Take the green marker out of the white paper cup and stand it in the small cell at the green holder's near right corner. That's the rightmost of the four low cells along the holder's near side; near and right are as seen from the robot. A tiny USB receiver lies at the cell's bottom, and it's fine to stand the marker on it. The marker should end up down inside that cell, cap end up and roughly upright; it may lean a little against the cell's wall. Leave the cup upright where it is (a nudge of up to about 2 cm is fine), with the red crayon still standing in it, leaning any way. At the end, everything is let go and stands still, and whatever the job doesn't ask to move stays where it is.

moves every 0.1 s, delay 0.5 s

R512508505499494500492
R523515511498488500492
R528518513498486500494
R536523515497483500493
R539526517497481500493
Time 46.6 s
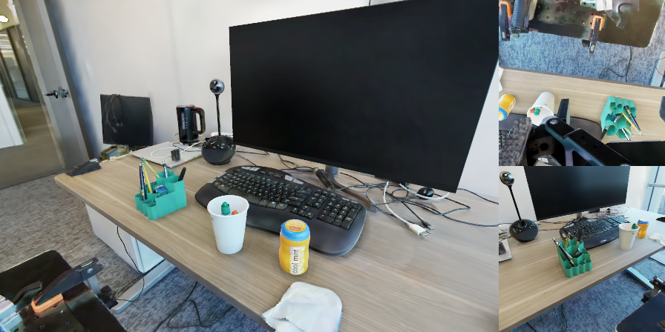C522 R418496330510599513412503547087e372431209

R536523516498483500494
R536523517497482500493
R538522518497481499493
R534517517498483499494
R537518519498482499493
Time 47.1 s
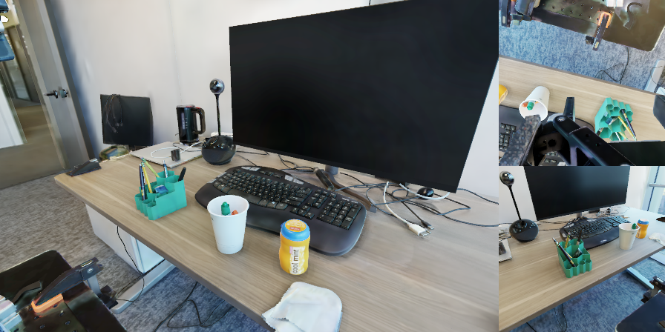C522 R428503334507599512405503530073e377426215

R539519520497481499493
R535517519498483499494
R537519520497482499493
R539521521497480499492
R536518520498482499492
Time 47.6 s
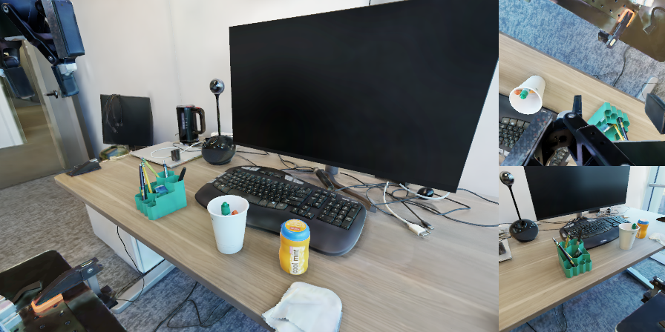C522 R438511338504599511401503511064e384419225

R538520520497482499492
R541521521497481499493
R537518519498483498495
R539520520498482498495
R541522521497481498494
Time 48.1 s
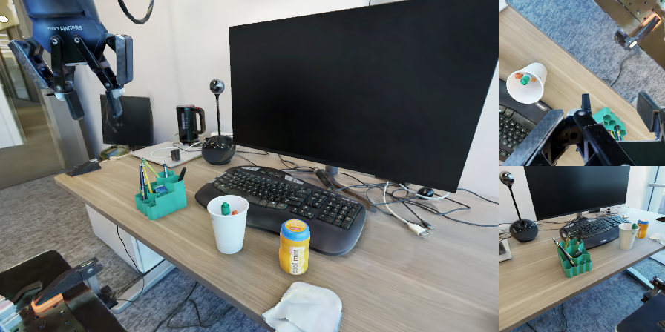C522 R451519343502600508401503486050e394415239

R537519519497482499495
R539521520497482499500
R540524521498481499500
R535522520499483499500
R535525520499482500500
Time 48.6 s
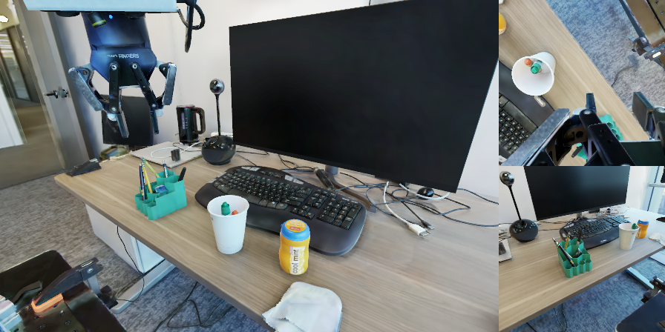C522 R462526348500600506406502467038e402414251

R535528521498481500500
R531525519499483500500
R531530519499486500500
R531533518500487500500
R530533516500489500500
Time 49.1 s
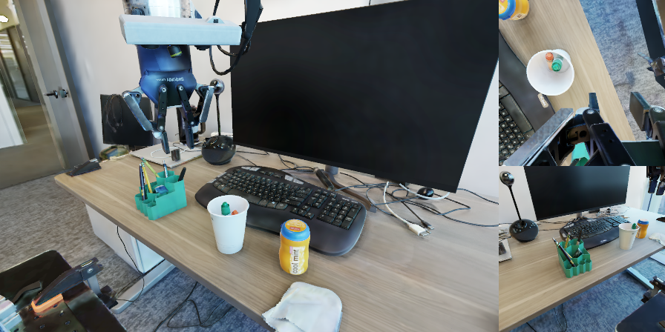C522 R474535353500600502416501446038e410416265

R525533513500493500500
R519529511501496500500
R514525510
R511519508
R509514507
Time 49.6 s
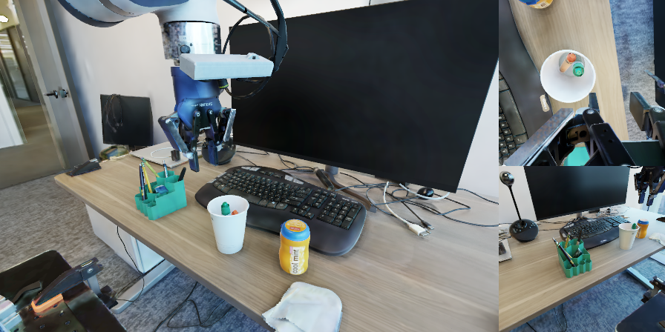C522 R483546357500600499428500431038e417420278

R508511507
R507509507
R507509506
R506509506
R506509506
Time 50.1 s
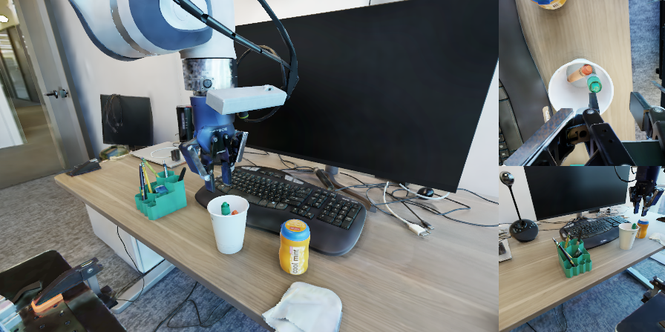C522 R487556359501600498430499428038e422425286

R505506506
R505503506
R504501506
R504500505
R503499505
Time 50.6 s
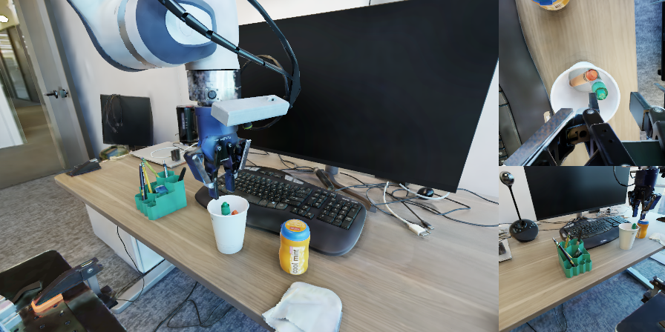C522 R488559359501600498430499428038e423426288

R503499505
R503500504
R502500502
hold
hold
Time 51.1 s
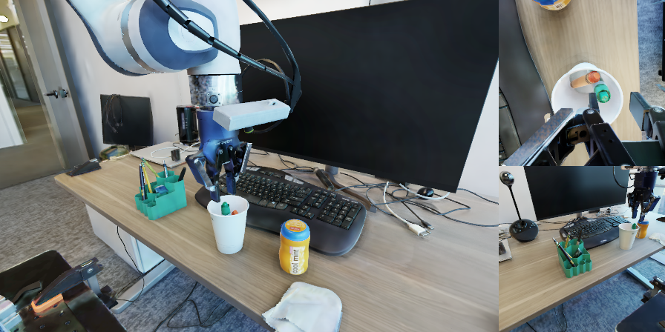C522 R489560360501600498430499428038e424427289

hold
hold
hold
hold
hold
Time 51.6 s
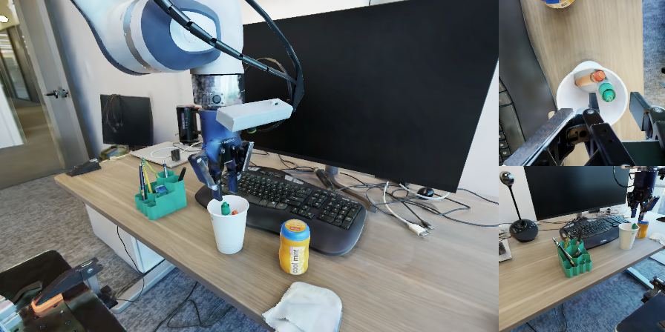C522 R490560361500600500430500428038e424427289

R499505501
R498510503
R498514503
R499515502
R500514501
R501512501
R501510501
R501508501
R501507500
R500506500
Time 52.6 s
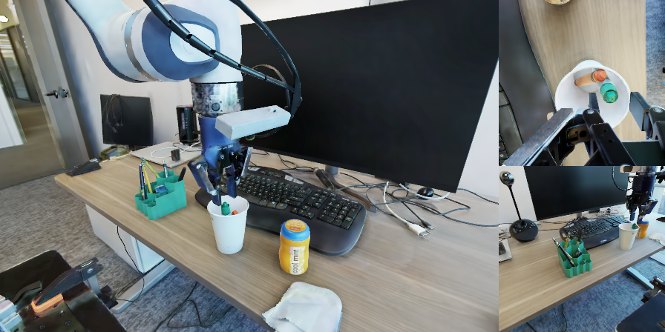C522 R489564361500600500430500428038e425428291

R500504500
R500502500
hold
hold
hold
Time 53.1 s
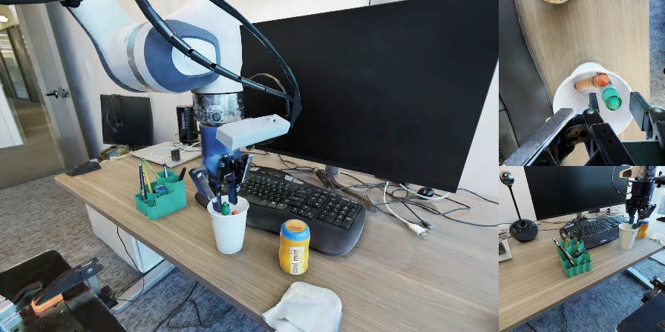C522 R489568361500600500430500428038e426430292

R500500500500500500462
R500501500500500500462
R500501500500500500464
R500501500500500500475
R500500500500500500482
R500500500500500500482
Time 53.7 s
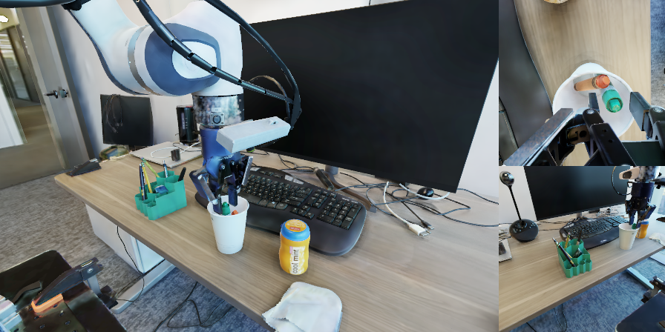C522 R489568361500600500430500428030e426430293

R500478500500500500482
R499456501
R498434500
R496419496
R493412493
R492413490
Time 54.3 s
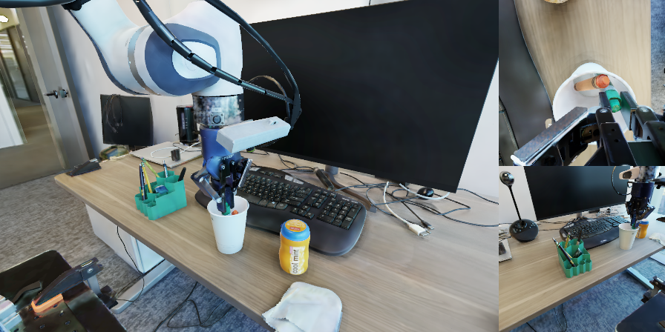C522 R490567362501600500430501428018e425428290

R481431495497501500490
R471449501496502500490
R466467505496502500490
R461484510495502499490
R459494512495502499490
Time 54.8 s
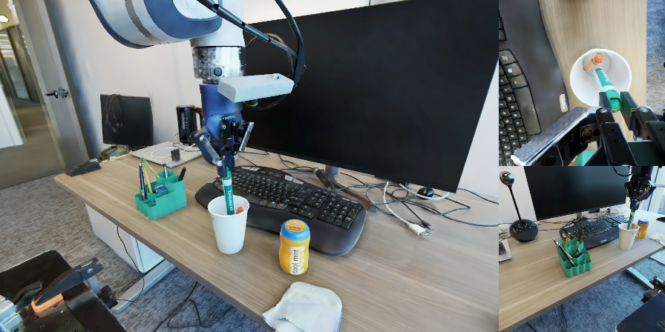C522 R490541365500600503431502427018e421423283

R458500513495502499490
R458502514496502498490
R459504513496502498490
R460506513496502498490
R461507514496502498490
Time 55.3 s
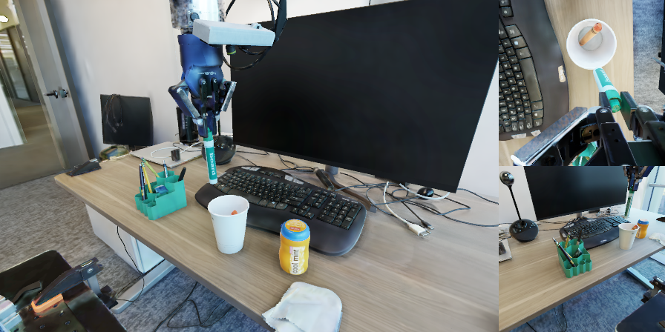C522 R479531371499600503431502427018e416420278

R462507515497502498490
R463507517497502497490
R464506519498502497490
R465506522498502496490
R465506523498502496490
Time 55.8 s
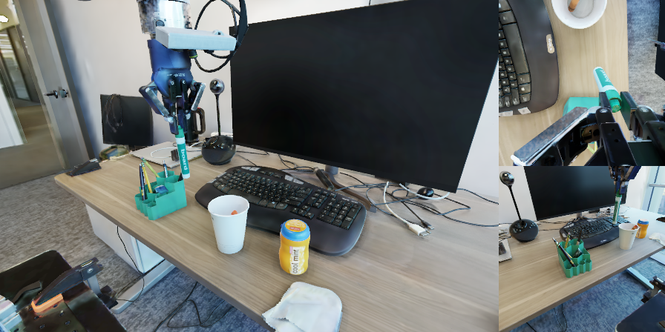C522 R460533381497600502432500427018e413420281

R467511523498502496490
R469517523498502496490
R474520521499503497490
R484516515499503497490
R493518509499502497490
